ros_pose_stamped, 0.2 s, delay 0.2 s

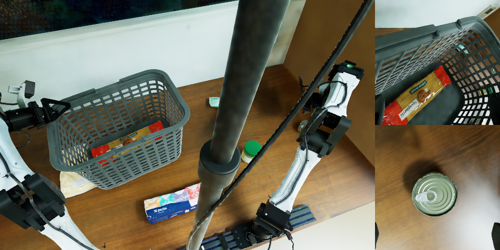R 318 -647 137, 13 -14 -98, -48 -87 6, 104. L 474 286 315, 48 -76 -43, -44 -64 63, 93. Camera -110 53 886, 57 -18 -80, -31 -95 0
right_pose: {position: {x: 0.3179, y: -0.6472, z: 0.1370}, orientation: {x: 0.965, y: -0.246, z: 0.082, w: 0.052}}
right_gripper: {position: 0.1042}
left_pose: {position: {x: 0.4738, y: 0.2861, z: 0.3152}, orientation: {x: 0.840, y: -0.096, z: 0.335, w: 0.416}}
left_gripper: {position: 0.0932}

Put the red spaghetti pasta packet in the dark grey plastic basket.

right_pose: {position: {x: 0.3179, y: -0.6472, z: 0.1370}, orientation: {x: 0.964, y: -0.246, z: 0.082, w: 0.053}}
right_gripper: {position: 0.1046}
left_pose: {position: {x: 0.4755, y: 0.2879, z: 0.3081}, orientation: {x: 0.842, y: -0.090, z: 0.328, w: 0.418}}
left_gripper: {position: 0.0945}
